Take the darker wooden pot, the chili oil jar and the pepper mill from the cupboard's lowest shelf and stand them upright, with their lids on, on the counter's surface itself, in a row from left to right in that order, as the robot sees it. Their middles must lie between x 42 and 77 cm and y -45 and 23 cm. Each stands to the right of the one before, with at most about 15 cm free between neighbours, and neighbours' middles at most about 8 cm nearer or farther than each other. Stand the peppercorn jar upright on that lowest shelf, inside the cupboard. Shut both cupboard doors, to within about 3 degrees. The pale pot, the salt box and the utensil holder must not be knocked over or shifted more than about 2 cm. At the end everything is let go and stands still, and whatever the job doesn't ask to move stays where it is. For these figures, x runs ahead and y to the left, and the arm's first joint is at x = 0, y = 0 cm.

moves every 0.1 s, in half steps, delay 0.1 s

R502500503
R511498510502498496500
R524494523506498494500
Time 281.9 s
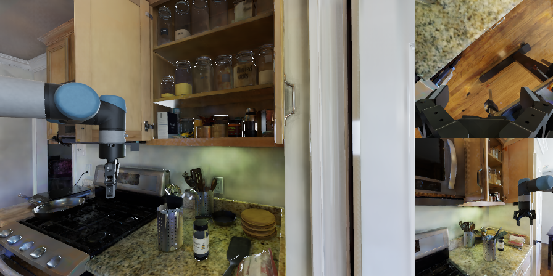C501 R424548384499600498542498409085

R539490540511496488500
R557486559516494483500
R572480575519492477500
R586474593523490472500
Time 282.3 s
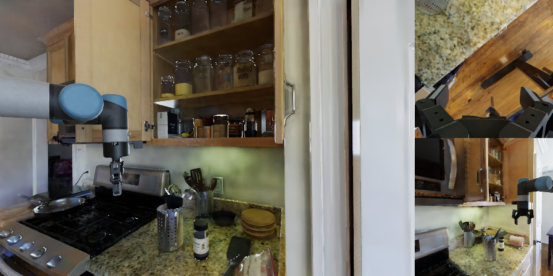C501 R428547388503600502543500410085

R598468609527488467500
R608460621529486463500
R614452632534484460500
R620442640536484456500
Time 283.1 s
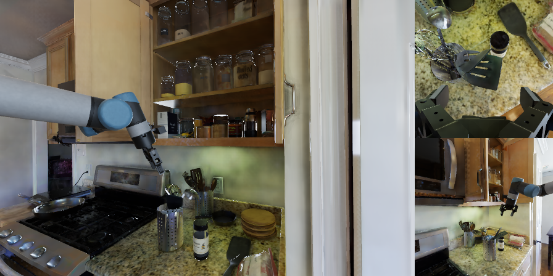C501 R454535418533590530555507417085

R605406647543484445500
R597402642543484445500
R586400635542484443500
R576398627542486443500
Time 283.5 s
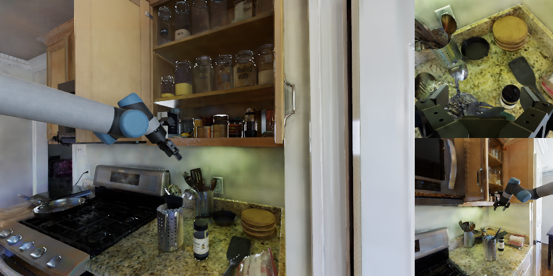C501 R468524436549573547562509422085

R564400615541488444500
R554402606542488446500
R542408594540490447500
R533414583539490450500
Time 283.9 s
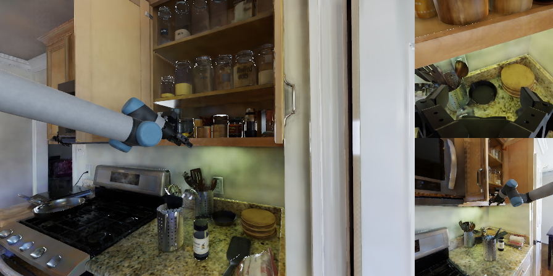C501 R476512450561550561568507427085

R523420571536492452500
R514428560534492456500
R507436550531494459500
R502446541527496464500
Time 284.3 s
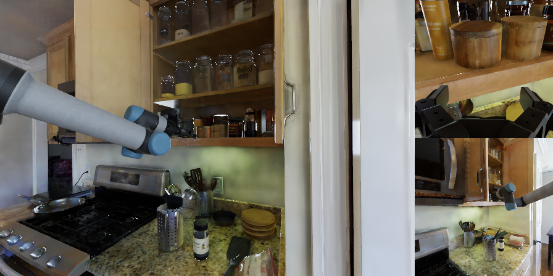C501 R479501459566526570572504430085

R499454533523496469500
R497464525519498474500
R497474518516498481500
R497484514512498485500
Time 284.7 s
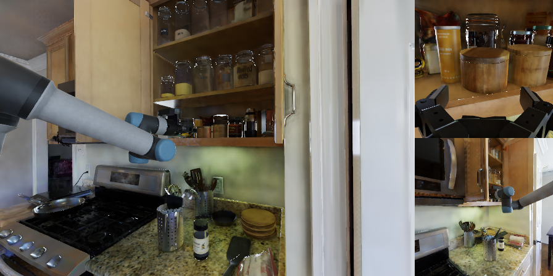C501 R480495463568509573573501432085

R498492508508498490500
R499498506504498495500
R500502504
R499504503
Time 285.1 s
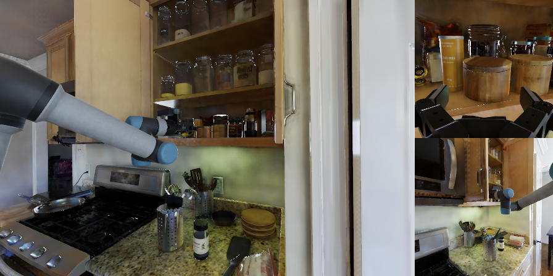C501 R479493464568503574574500432085

R499504503
R501504502
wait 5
R509502506
R517502513500496500500
R526504519
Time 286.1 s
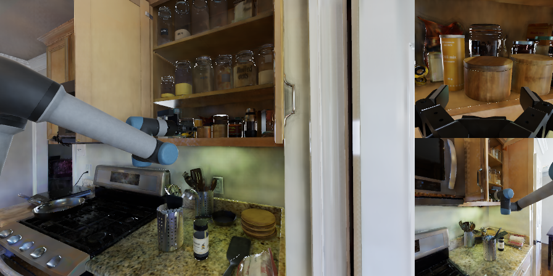C501 R480493465567503574574500433085

R531504523500492500500
R535504526500492500500
R535504526500490500500
R536504527500490500500
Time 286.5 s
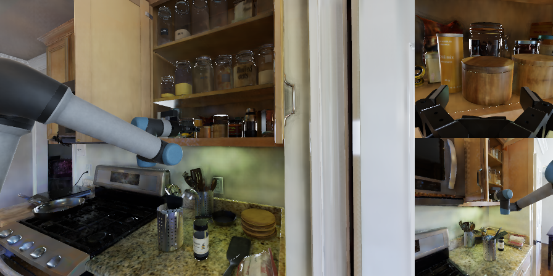C501 R483494467565503576576500435085

R536506527500490500500
R535504530500492500500
R535504530500494500500
R533504531
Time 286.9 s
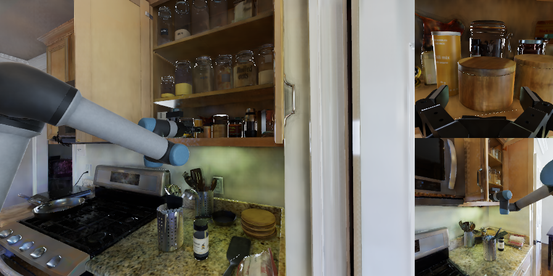C501 R487494471562503578578500438085

R532502532
R523502526
R521500527
R520500525
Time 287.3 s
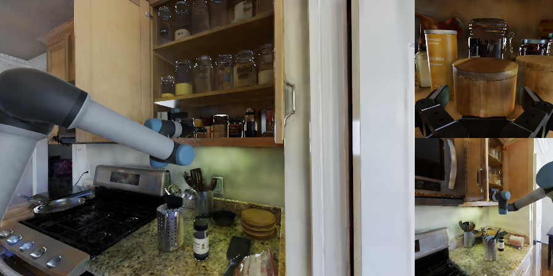C501 R491495474561503579579500439085

R516500523
R515500521
R514500519
R511500517
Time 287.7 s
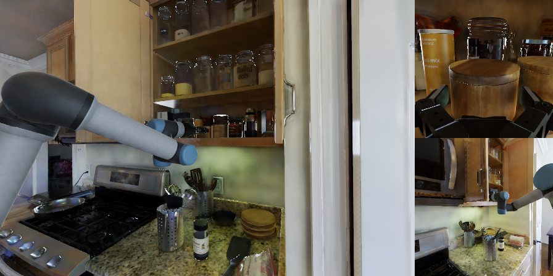C501 R493495477561503579579500439085

R508500514
R505500511
R504500510
R503500508
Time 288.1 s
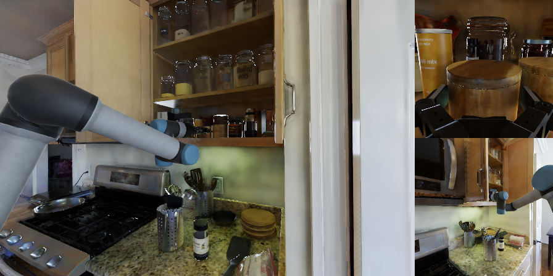C501 R495495479561503579579500439085

R503500508
R503500508
R501500506
R501500506
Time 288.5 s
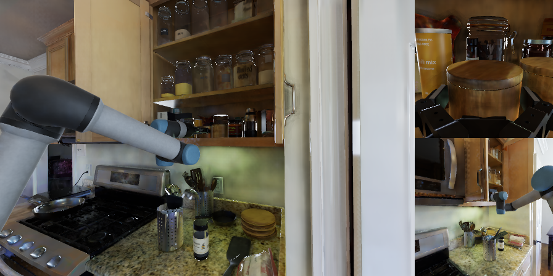C501 R495495479561503579579500439085

R501500506
R500500504500500500460
R500500504500500500460
R499500503500500500460
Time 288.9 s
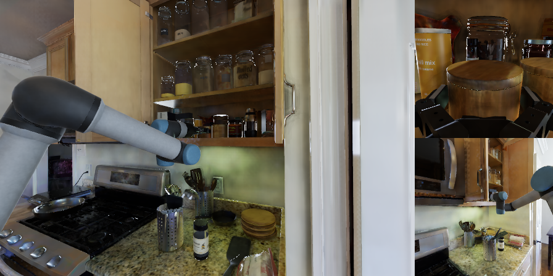C501 R496495480561503579579500439085

hold
R498500501500500500460
R498500501500500500460
R498500501500500500460
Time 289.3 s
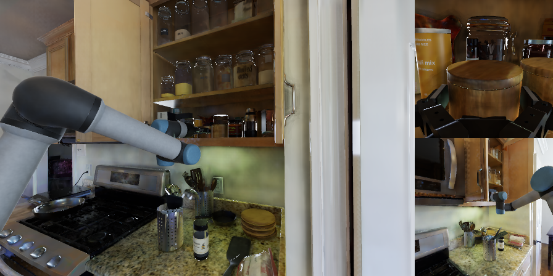C501 R496495480561503579579500439083

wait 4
R500490500
R500482500
R500470500
R500458500
R499456498
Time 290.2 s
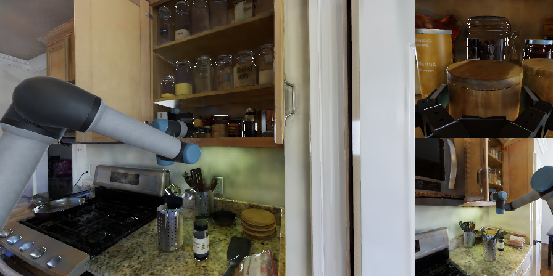C501 R496494481561504579579500439083

R498462497
R497470495
R497476495
R497480495
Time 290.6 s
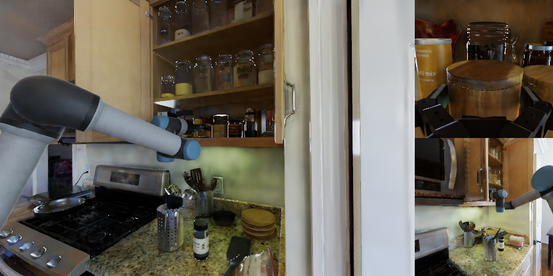C501 R496492481561504579579500439083

R497482495
R497484495
R498488497
R499492498
